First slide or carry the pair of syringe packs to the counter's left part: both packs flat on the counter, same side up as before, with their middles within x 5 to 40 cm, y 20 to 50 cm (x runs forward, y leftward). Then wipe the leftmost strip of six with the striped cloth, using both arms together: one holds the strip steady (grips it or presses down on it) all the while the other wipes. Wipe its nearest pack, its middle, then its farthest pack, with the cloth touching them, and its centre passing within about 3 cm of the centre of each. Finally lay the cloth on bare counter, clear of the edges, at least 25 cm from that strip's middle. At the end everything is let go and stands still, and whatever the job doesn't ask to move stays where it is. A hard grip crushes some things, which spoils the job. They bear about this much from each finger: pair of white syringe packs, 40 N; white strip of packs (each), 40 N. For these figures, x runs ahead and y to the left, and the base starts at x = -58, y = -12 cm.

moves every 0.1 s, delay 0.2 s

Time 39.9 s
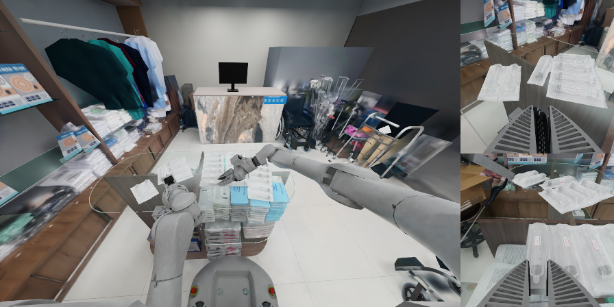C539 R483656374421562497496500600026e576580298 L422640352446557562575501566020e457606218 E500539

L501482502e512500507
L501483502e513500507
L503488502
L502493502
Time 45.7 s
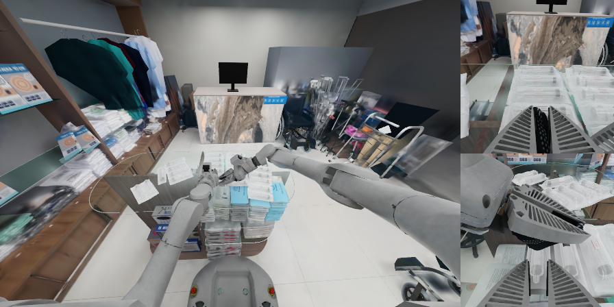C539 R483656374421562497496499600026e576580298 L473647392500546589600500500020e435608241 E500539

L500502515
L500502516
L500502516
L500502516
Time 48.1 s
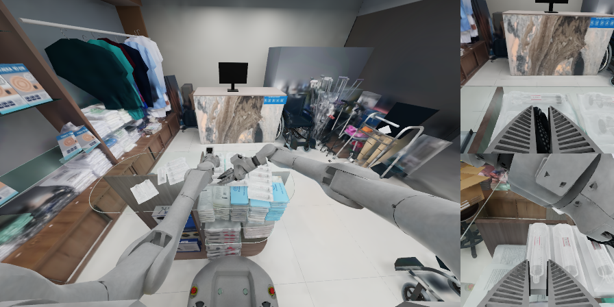C539 R483655375421562498497499600026e576580299 L473648427500547588600500500019e439601273 E500539

R500504493 L496501517
R500504492 L495502518
R500503496 L497502518
R500502498 L500498517
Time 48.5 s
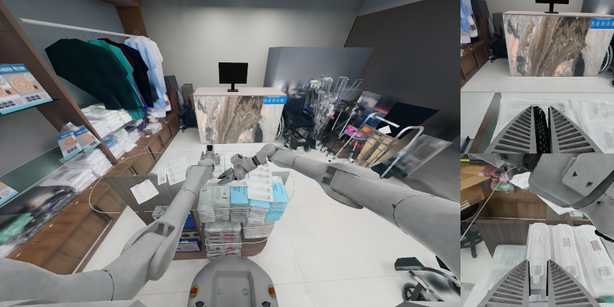C539 R483655375421562497496499600026e576580299 L472649433500547588600500500020e440598279 E500539

R500502499 L500499517
R501502500 L500499516
R501502501 L499499515
R501502498 L498499516
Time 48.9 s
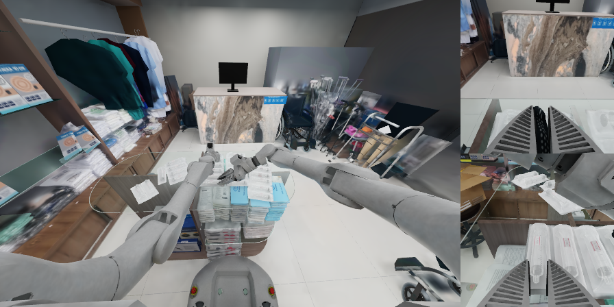C539 R483656375421562498496499600026e576580299 L472649439500547588600499500020e441595285 E500539

R500501496 L497500517
R499501495 L496501516
R499501495 L496501516
R499501494 L495501517
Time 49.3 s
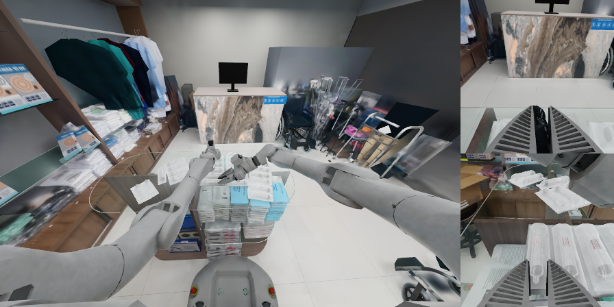C539 R483656376421562499498498600025e576580299 L473648444501547588600499500020e442591290 E500539

R499501494 L500500500500500500500 B500500500
R499500499 L500500500
L498507498
L497507500
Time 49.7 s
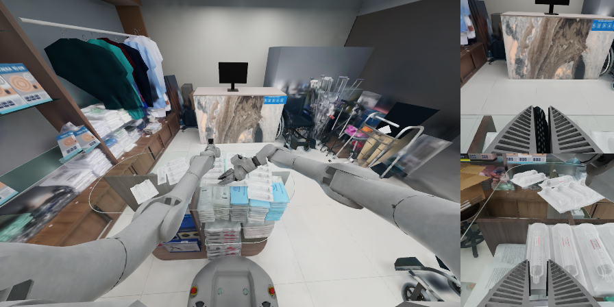C539 R483656374421562497496500600025e576580298 L473647446501546589600499499020e442589292 E500539

hold
hold
hold
hold
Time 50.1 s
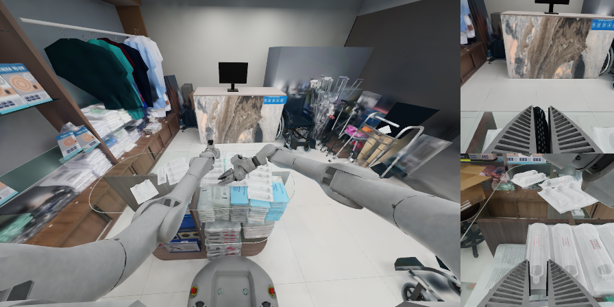C539 R483656374421562497496500600025e576580298 L472649446501546589600499500020e442589292 E500539

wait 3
L500495503499499501500
L500490507499499502500
L500491506
L500496502
hold
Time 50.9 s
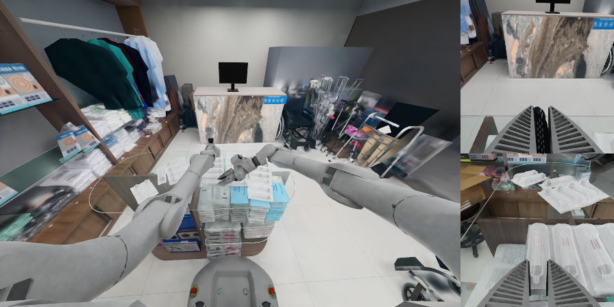C539 R483656374421562497496500600025e576580298 L472646448500547588600500500020e442588294 E500539

hold
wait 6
L500502503
L501503506
L501501508
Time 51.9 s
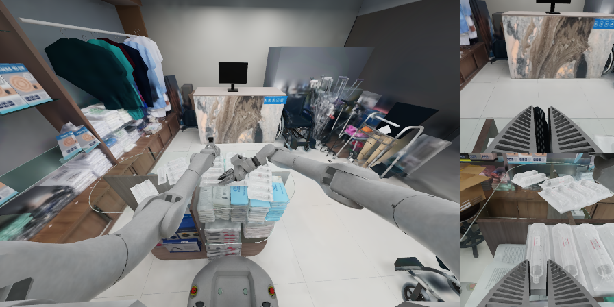C539 R483656374421562497496500600025e576580298 L471646448499547588600501501020e443587295 E500539

L502500508
L502500507
L502500506
L502500505
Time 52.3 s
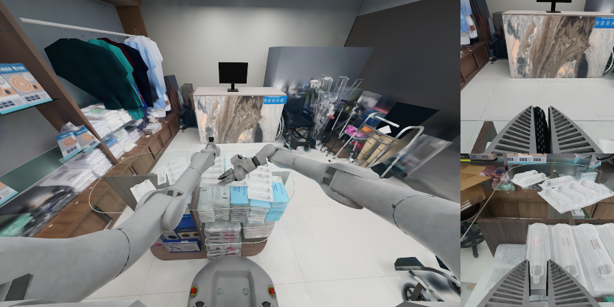C539 R483656374421562497496500600025e576580298 L471647451499548588600501501020e443584297 E500539

L502500505
L502501504
L502501504
L502501503
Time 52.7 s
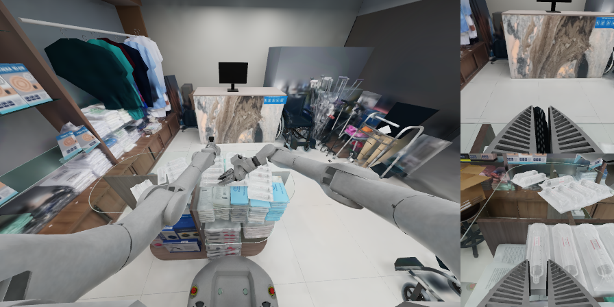C539 R483656374421562497496500600025e576580298 L471648452499547588600501501020e444582299 E500539

L501501503
L501501503
L502501503
L502501503
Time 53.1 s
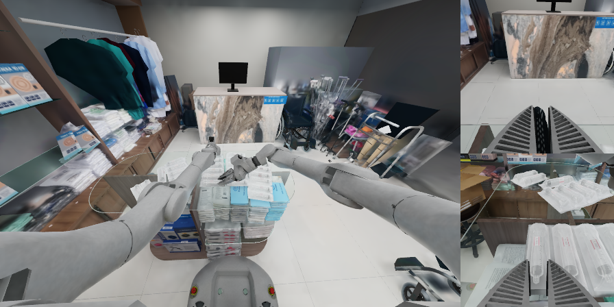C539 R483656374421562497496500600025e576580298 L471649453499548588600501501020e445580301 E500539

L502501502
L501501502
L502502503
L502501503
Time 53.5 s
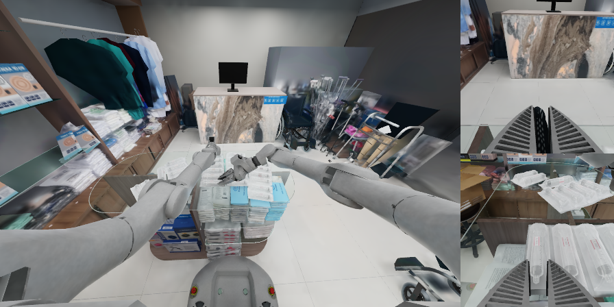C539 R483656374421562497496500600025e576580298 L471649454499547588600501501020e445578303 E500539

L502500503
L501501502
hold
hold
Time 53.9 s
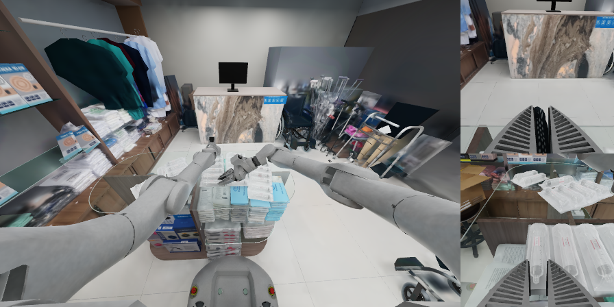C539 R483656374421562497496500600025e576580298 L471650455499547588600501501020e446577304 E500539

L502499501
hold
hold
hold
